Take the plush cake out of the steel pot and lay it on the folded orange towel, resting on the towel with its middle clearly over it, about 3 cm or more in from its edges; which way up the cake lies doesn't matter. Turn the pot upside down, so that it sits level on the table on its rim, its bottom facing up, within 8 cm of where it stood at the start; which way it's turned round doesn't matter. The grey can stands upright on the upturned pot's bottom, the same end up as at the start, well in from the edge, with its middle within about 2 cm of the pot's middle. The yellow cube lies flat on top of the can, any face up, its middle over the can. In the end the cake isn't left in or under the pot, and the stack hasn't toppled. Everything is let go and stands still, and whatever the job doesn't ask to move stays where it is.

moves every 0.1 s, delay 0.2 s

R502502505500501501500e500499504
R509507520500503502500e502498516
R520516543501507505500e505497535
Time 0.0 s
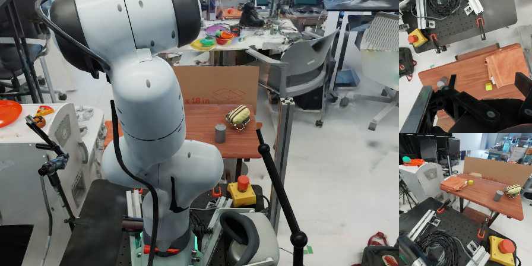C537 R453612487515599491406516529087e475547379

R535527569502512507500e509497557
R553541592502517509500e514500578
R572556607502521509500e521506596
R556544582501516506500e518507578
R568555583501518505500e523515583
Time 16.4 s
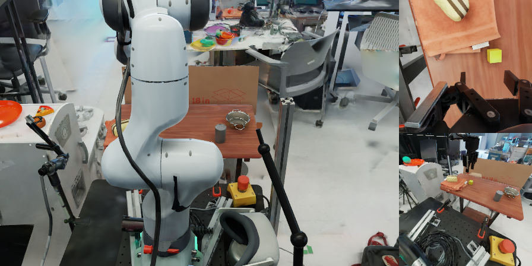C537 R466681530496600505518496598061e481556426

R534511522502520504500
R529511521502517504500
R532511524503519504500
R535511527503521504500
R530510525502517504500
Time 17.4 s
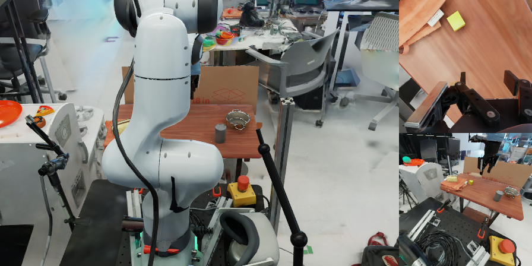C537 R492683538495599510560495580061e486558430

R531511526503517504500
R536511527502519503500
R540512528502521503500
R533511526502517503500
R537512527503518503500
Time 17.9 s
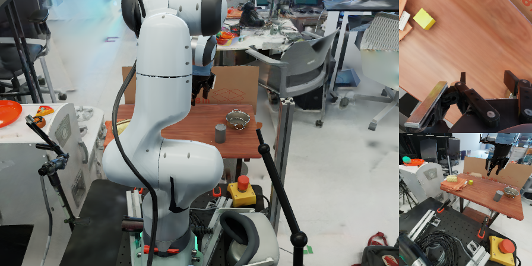C537 R504685542495599513577495564061e489561434

R540513528503520503500
R534512526502517503500
R537512527502518503500
R540513528502520503500
R534512526502517503500
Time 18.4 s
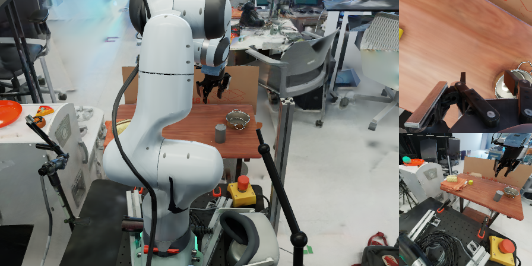C537 R517686547496599516589496545061e492564438

R537512525502518503500
R535512525502517503500
R534512524502517503500
R525511520501512503500
R522511519501510503500
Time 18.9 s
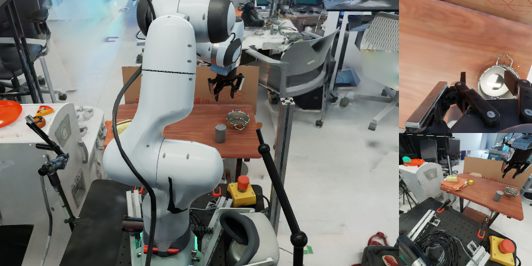C537 R530687552498598519597497523061e494568442

R519511517501509503500
R519510516501509502500
R518510515500508502500
R516510514500507502500
R514510514500506502500
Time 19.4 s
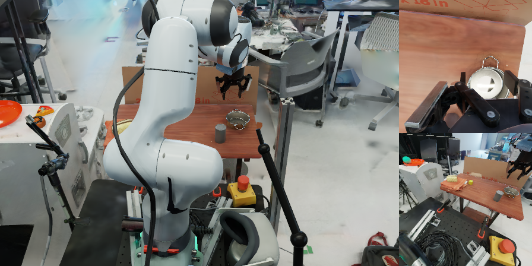C537 R536688555500598520599498512061e496571444

R514510514500506502500
R514510513500505502500
R513509513501505502500
R510509511501503502500
R507509510
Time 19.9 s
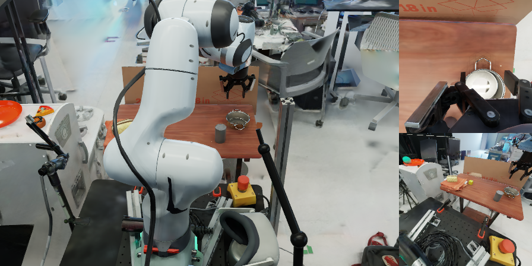C537 R540688556500598520600498506061e497572446

R505509509
R505509509
R505509509
R505508508
R503506506
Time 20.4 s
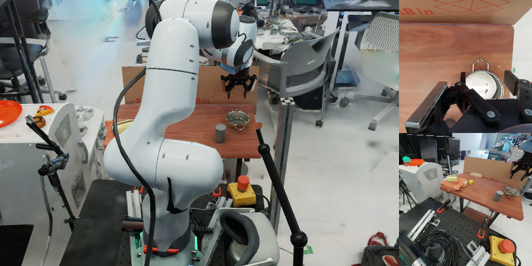C537 R541689557500598521600499504061e497574447

R501503504
hold
R499498500
R499498499
R499498498
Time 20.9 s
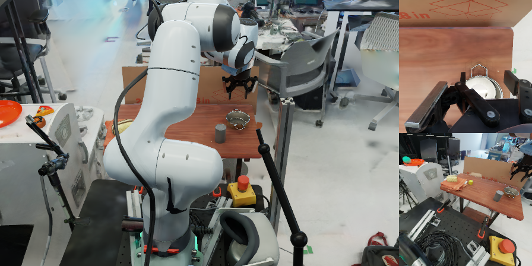C537 R542691559499598521600500503061e498576449

R499499498
R499499498
R499499498
R499499498
R498499498
R498499498
R499499498
R499499498
R499499498
R499499498
R499499498
R499499498
R499499498
R500499498
hold
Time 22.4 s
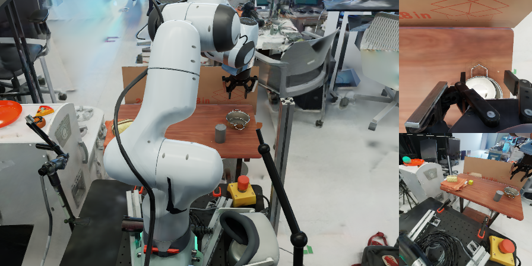C537 R542690559499598521600500504061e498576449

hold
hold
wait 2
R500515501
R500528502
R501537503
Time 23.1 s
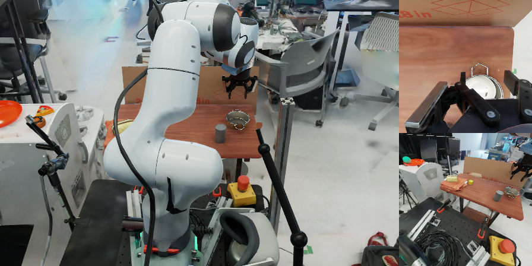C537 R541691558499598520600500504061e498576449

R503533506
R504532508
R504528509
R504525510
R505523511
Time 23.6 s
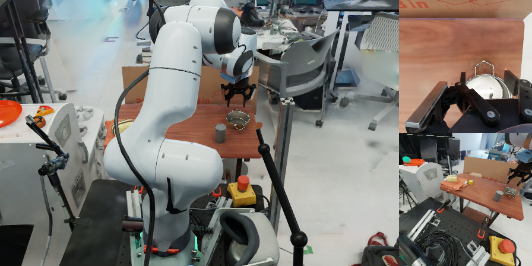C537 R540700557498598519600501504061e499579451

R505520511
R505518512
R505517512e498517513
R505517513e498518513
R505519511
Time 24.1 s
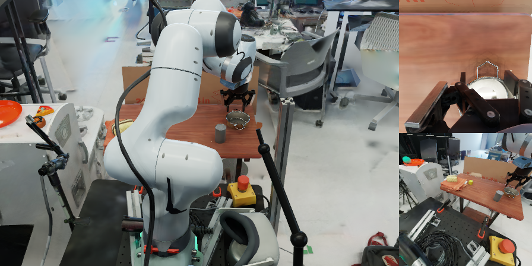C537 R540705557498598520600501504061e499581453

R506518511
R506514512
R506510513
R506507513
R506506513
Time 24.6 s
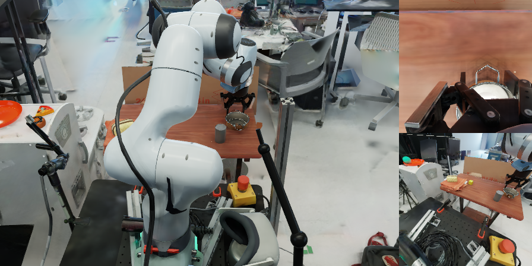C537 R540708556497598520600503504061e499583454

R505506510
R504506507
R502504504
R502501501
hold
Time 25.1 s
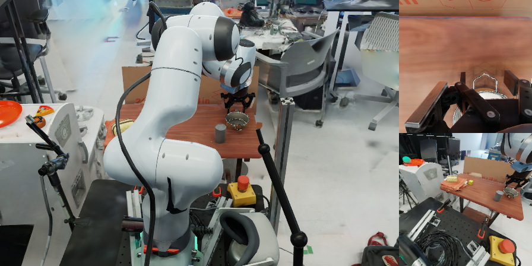C537 R541710560499598521600500504061e499585455

R500498499
R499498498
R499499498
R498499498
R498499498
R499499498
R499499498
R499499498
R499499498
R499499498
R499499498
R499499498
R499499498
R498499498
R498499498
R499499498
R496498496
R494497494
R495497495499500500460
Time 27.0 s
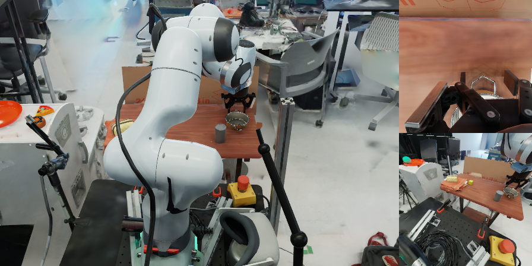C537 R542710560499598521600500504061e499586456

R497498496500500500460
R498499498500500500460
R499500499500500500460
R499500500500500500460
R500500500500500500463
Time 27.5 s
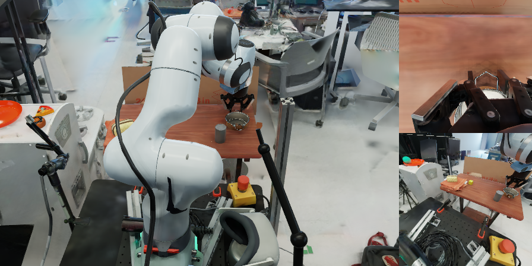C537 R541710558499598520600501504037e498585455

R500500500500500500463
R500500500500500500463
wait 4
R499495502500495500490
R498491504500490500490
R494490503500483500490
R491491501500478500490
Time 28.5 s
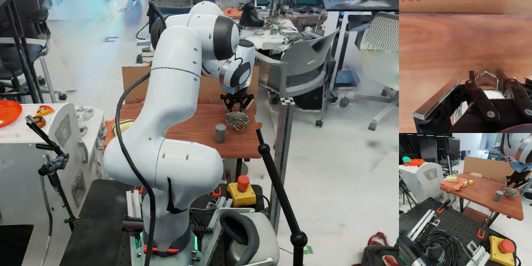C537 R540709559498598521600500508037e499584455

R490493499499475500490
R491495496499474500490
R492496494499473499490
R492496493499473499490
R493497491499472499490
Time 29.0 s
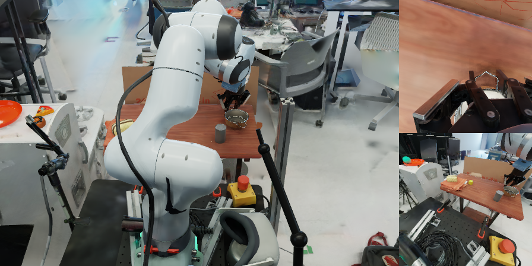C537 R535707559491598520593501537036e501583453

R492498489499472499490
R493498488499472499490
R494499487499472499490
R495499486499473498490
R496500485499473498490
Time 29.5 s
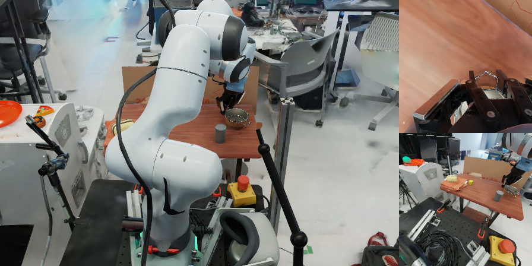C537 R530706556484597516574501567036e503582451

R497501484499473498490
R498501483499472498490
R500502483498472499490
R501502483498474499490
R503501487499481499490
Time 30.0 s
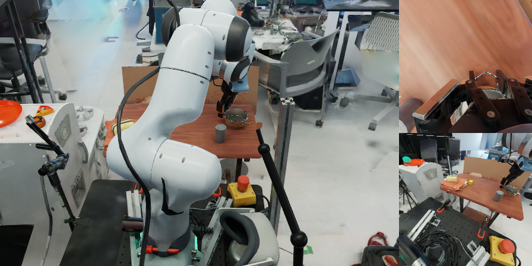C537 R526707552480597510547500588036e506581450

R505503490499486498490
R505505491499488498490
R505507491499489498490
R505508491498491498490
R506506493498494498490
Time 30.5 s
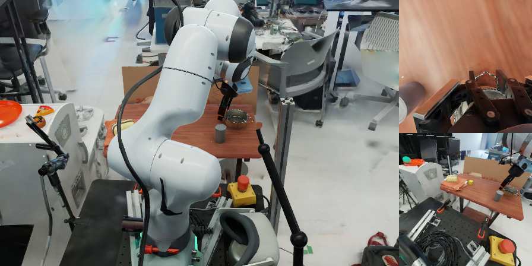C537 R525708549478597507528500596036e507580449

R507505495498496498490
R508503497499498498490
R508503498
R508503498499499498525
R508503498499499498525
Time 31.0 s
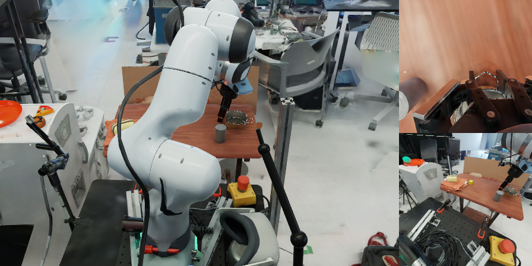C537 R524709548478597505523500597036e508580449

R507503499499500499525
R504502500499500500518
R502502501499501500510
R500502502
R500502503
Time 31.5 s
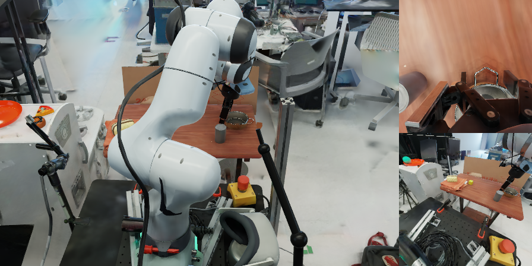C537 R527709547479598504522500598061e508580449

R500502503
R500502503
R500502503
R500501503
R500501502
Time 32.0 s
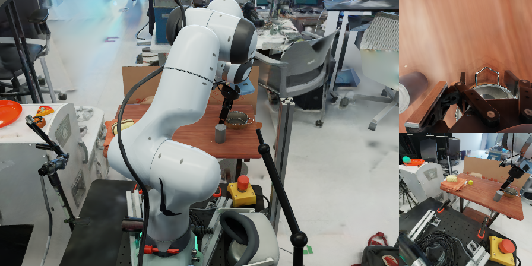C537 R526709547479598504523501597061e508581449

hold
R501500500498500492500
R502500500497500485500
R501499500495499478500
R500498501496499475500
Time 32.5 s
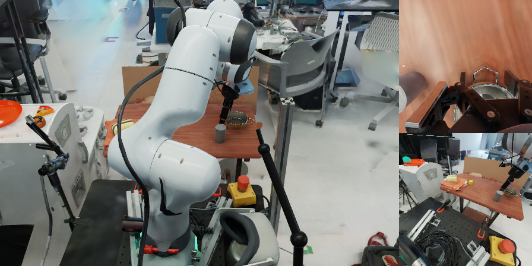C537 R527710547484599502523502597061e506581450

R501496501496500474500
R503495500497500474500
R505495499497500475500
R506497497496500475500
R506499495495500475500
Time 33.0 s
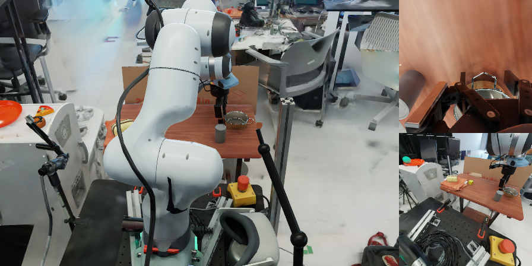C537 R527709548517598495523501597061e493582454

R505499496495500475500
R505498498495499475500
R505498500495499475500
R505498501495499475500
R506498502494499475500
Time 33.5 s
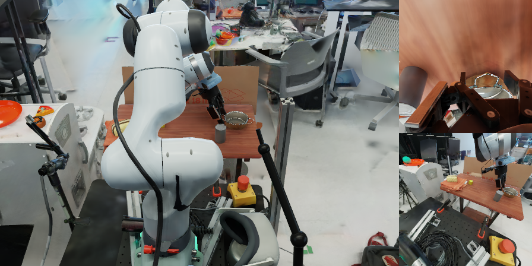C537 R528709546548587488523501597061e479585457

R506499503494499475500
R505499503494499474500
R505499504494499474500
R505500504494499474500
R504500505496499482500
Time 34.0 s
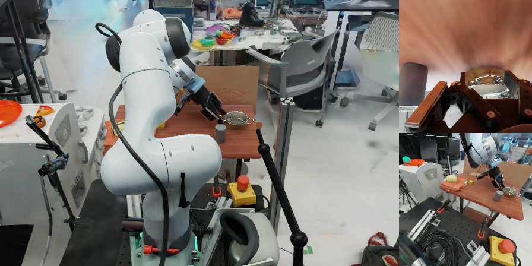C537 R529708545573566482523501597061e468594461

R504501505498499490500
R504500504499499496500
R505498502
R504497501
R502498500
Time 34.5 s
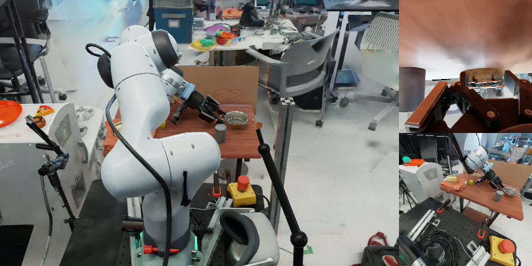C537 R529708547583553481523499597061e461603463

hold
hold
hold
hold
hold
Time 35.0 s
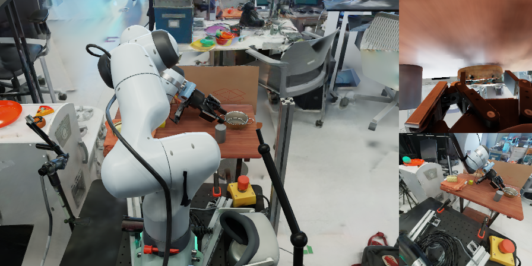C537 R530708547583552481523499597061e461603463

hold
hold
hold
hold
hold
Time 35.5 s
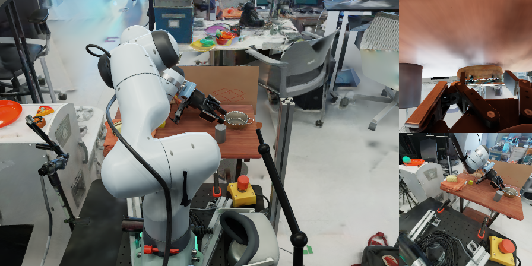C537 R530708547583552481522500597061e461603463

hold
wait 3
R498499500
R496499500
R496499500500500500460
R497499500500500500460
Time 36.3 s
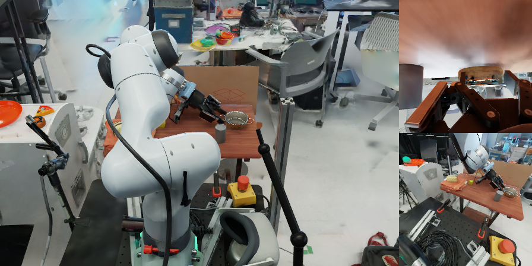C537 R529708547583553481523500597061e461603463

R499498500500500500460
R500498500500500500460
R500498500500500500460
R500499500500500500463
R500499500500500500463
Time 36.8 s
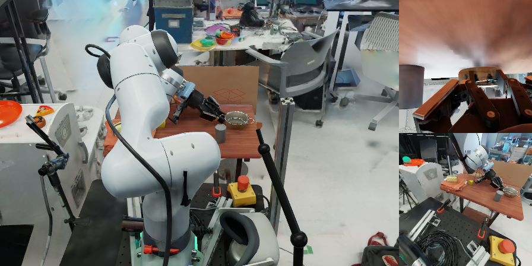C537 R529708547583553481522500597037e461603463

R500499500500500500463
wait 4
R503482500502501504490
R505465500504502507490
R506458500509504513490
R504459499513505519490
R503467497515506523490
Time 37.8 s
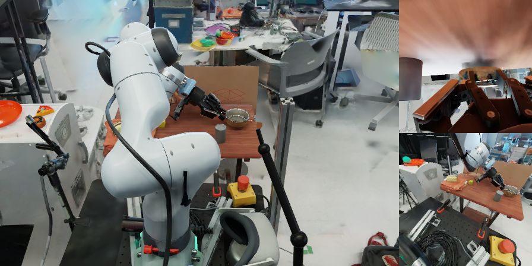C537 R530701548581556481524498597037e463598461

R502473496515506525490
R500479495516506525490
R498483496516506525490
R496485497516506525490
R496486498516506525490
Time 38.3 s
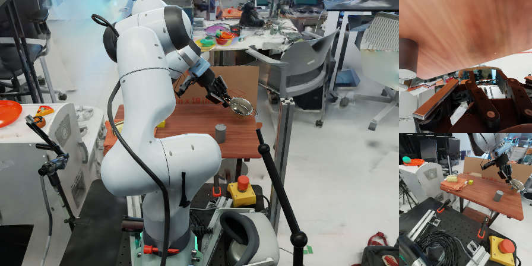C537 R533689549561578488534487593037e472581454

R496487499517506524490
R497487499517506524490
R497489499517507524490
R497489499517507523490
R498490500517507523490
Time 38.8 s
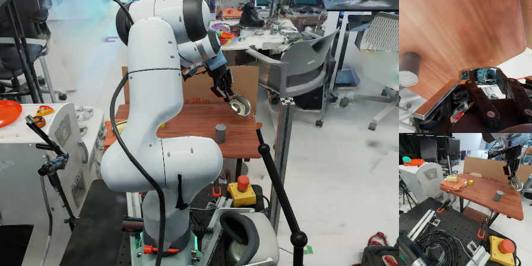C537 R533685550534594502547481586037e483571446

R498491500516506523490
R499492500516506522490
R500493501516507522490
R501494501517507522490
R501495501517508522490
